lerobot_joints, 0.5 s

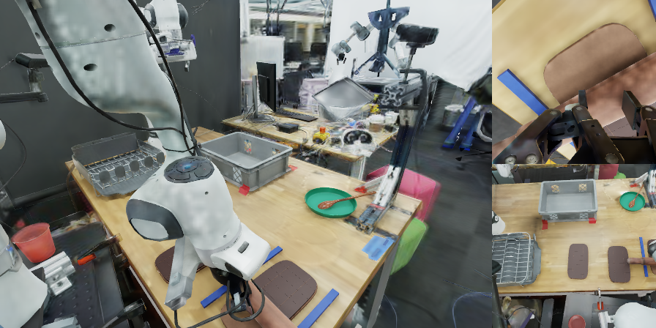R joints -45 29 16 -148 23 189 -26, 399 -239 64, 22 -6 -97, 49 87 6, 41. Camera 219 -526 546, 51 75 -43, 81 -58 -5
{"j1.pos": -44.8, "j2.pos": 28.9, "j3.pos": 16.1, "j4.pos": -148.2, "j5.pos": 23.1, "j6.pos": 189.5, "j7.pos": -26.0, "grip.pos": 47}

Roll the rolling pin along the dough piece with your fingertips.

{"j1.pos": -39.4, "j2.pos": 33.3, "j3.pos": 13.1, "j4.pos": -141.8, "j5.pos": 24.1, "j6.pos": 186.8, "j7.pos": -24.2, "grip.pos": 47}
